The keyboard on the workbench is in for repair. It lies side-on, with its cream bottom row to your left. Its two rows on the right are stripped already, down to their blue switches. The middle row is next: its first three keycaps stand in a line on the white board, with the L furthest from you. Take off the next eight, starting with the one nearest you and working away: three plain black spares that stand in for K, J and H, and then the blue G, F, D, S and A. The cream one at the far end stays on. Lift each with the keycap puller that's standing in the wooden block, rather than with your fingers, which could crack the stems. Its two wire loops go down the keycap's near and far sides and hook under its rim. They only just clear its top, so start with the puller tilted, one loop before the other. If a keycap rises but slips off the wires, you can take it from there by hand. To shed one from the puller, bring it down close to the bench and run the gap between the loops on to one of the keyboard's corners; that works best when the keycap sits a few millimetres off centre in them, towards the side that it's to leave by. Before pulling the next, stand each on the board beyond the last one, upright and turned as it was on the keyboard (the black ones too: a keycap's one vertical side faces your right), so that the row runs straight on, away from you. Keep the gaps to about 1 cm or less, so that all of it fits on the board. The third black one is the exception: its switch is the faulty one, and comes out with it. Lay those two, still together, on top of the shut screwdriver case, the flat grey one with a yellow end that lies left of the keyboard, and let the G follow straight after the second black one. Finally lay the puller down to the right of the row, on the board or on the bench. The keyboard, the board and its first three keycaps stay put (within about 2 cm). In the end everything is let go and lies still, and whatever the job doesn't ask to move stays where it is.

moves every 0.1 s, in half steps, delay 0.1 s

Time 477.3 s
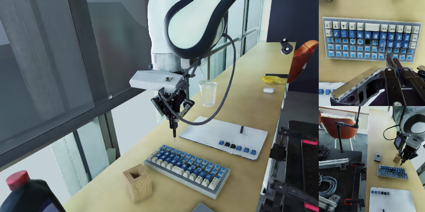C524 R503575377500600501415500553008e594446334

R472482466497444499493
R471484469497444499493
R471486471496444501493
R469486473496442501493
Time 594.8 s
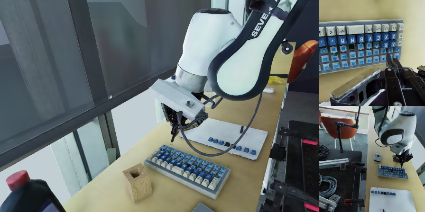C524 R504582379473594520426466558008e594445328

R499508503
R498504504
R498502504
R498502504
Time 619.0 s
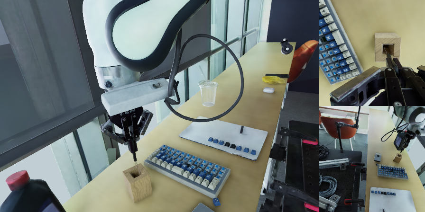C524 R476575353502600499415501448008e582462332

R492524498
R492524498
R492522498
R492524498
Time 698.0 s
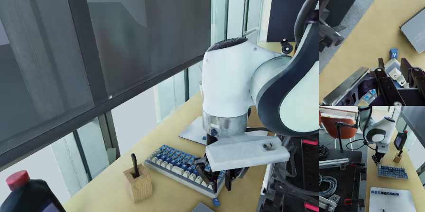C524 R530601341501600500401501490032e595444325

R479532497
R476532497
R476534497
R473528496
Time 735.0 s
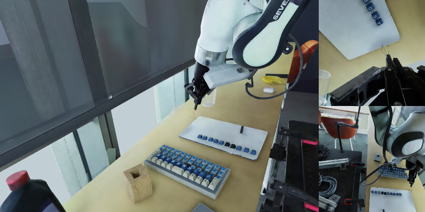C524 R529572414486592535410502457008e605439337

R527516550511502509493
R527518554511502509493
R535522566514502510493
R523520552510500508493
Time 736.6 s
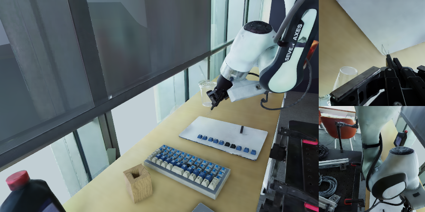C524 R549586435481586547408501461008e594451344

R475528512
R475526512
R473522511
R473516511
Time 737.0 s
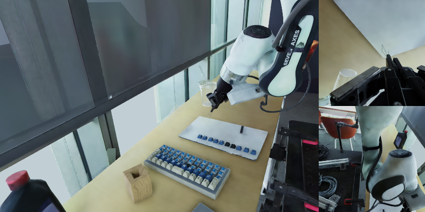C524 R549589435481586548408501461008e593453345

R473512511
R475510510
R475510510
R477510509
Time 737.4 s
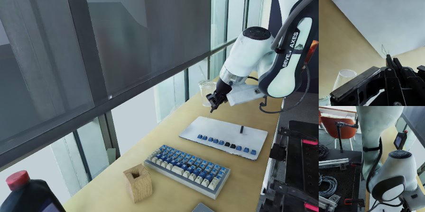C524 R549590436481586548408501461008e592454345

R478510507
R485508506
R492506503
hold
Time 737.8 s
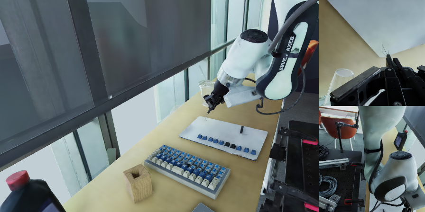C524 R546591437479585549408500460008e590456345

hold
R502496499
R503496498
R503496498
R503498498
R503498498
R503498498
R503498498
R503498498
R503498498
R503498498
R503498498
R503498498
R503498498
R502498496
R504502492
R505508487
R510518476
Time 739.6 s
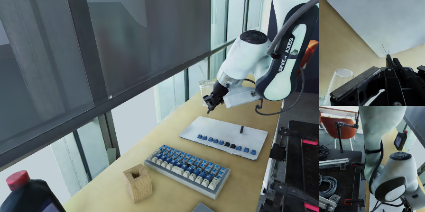C524 R546591437479585549408500461008e590457345

R512526468
R516540460
R518552459
R516562463
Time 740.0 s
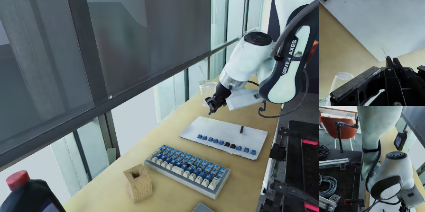C524 R548593432479585548408499461008e588458343

R515566468
R511562478
R510558486
R505552494
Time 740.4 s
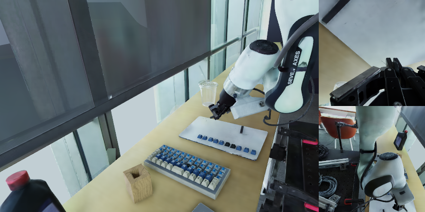C524 R549599427479585548408499461008e585461341

R506548498
R503544501
R501540502
R498540501
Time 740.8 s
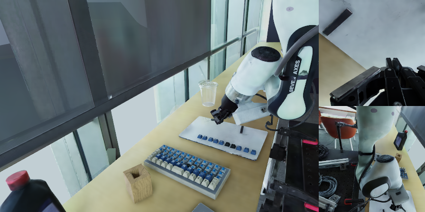C524 R551602426479585548408500461008e583464340

R496540501
R492534503e486534507
R491530504e488530508
R489524505
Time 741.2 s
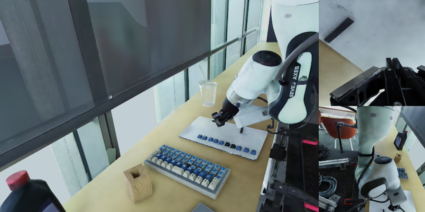C524 R552605425480585548408500462008e582466340

R490520507
R491520508
R491520508
R491518508
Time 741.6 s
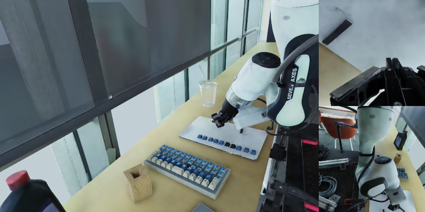C524 R551606425480585549408500462008e582467340

R493514507
R495508506
R497502502
hold
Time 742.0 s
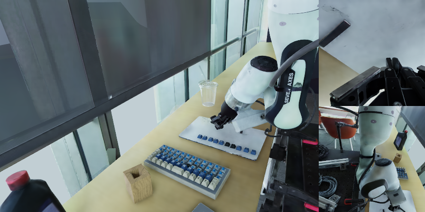C524 R551608426479585549408500461008e581469341

R499496498
R499494498
R501494497
R502494499
R502494499
R502494499
R502494499
R502494499
R502494499
R502496499
R503496498
R503498498
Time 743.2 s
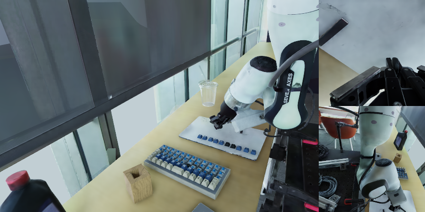C524 R550608427479585549408500460008e581470341

R505498497
R505500497
R505500497
R503500498
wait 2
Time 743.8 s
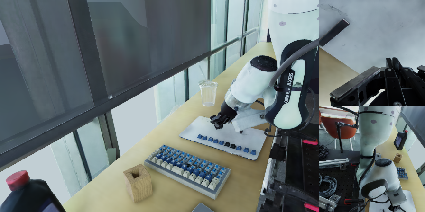C524 R550608426479585549408500461008e581469341

R500500500500500500540
R500500500500500500540
R502482496500500500540
R504464492500500500532
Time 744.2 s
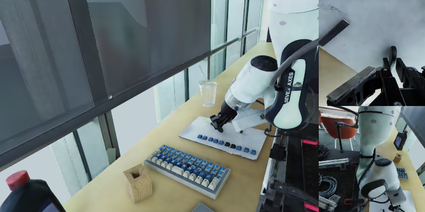C524 R550608426479585549408500461022e581469341

R507432485500500500523
R510404479499500498515
R513386469499500498506
R515378461
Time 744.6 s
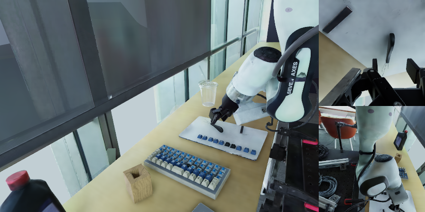C524 R551599426478584550408499461050e584462339

R518388459
R518398459495500496500
R515434468495500496500
R511462478
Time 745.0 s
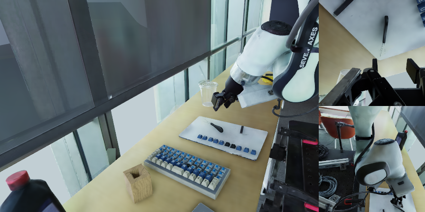C524 R552581422478584550408499461050e593448333

R508484487
R504496495
hold
hold
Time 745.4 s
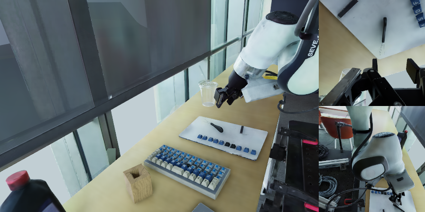C524 R553580420478585548408499461050e596444331

R496498505
R496498505
R495498503
R493498505
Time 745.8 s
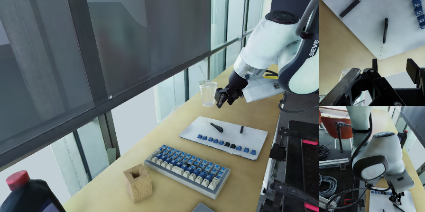C524 R554580420479585548408500460050e596443331

R493498505
R495500503
R497500502
hold
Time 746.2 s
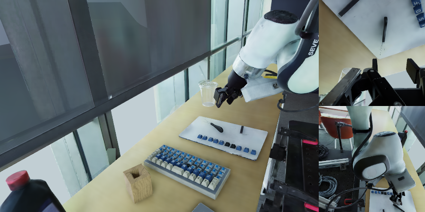C524 R553579420479585548408500461050e596443331

hold
hold
hold
hold
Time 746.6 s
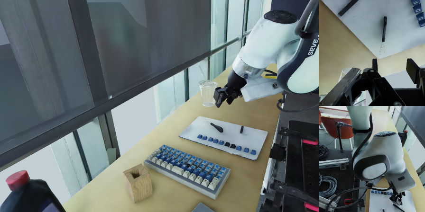C524 R553579420479585548408500461050e596443331

hold
hold
hold
hold
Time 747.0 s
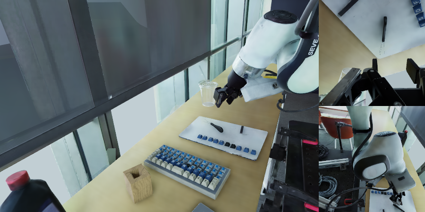C524 R553579420479585548408500461050e596443331

hold
hold
hold
hold
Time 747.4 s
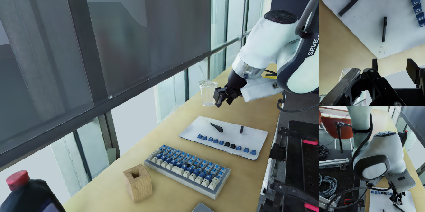C524 R553579420479585548408500461050e596443331

done
